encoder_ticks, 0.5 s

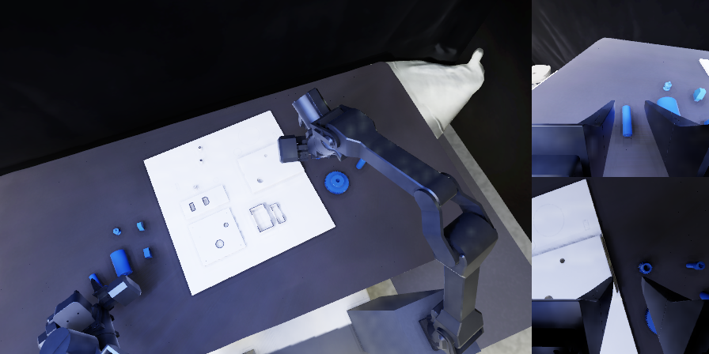R joints 15 124 103 -50 6 26, 484 -140 74, 35 -2 -94, -21 -98 -5, 33. L joints 36 90 27 35 15 8, 344 443 75, 85 29 -45, 32 -95 0, 34. Camera 172 98 799, 36 -13 -92, -35 -94 0
2221,3458,3225,1478,2121,2349,33,2456,3072,2356,2449,2220,2138,34

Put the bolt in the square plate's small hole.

2067,3359,2973,1736,2062,2082,34,2456,3072,2356,2449,2220,2138,34
